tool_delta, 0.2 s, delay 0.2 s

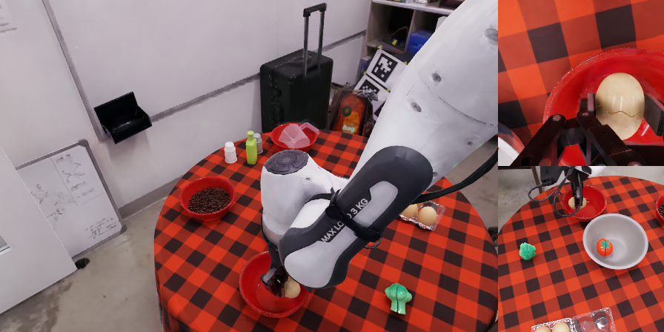R 48 659 409, 3 100 0, -72 2 -70, 45. Camera 718, -3 62 78, 100 5 0

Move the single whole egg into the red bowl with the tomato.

R492508524498498501460
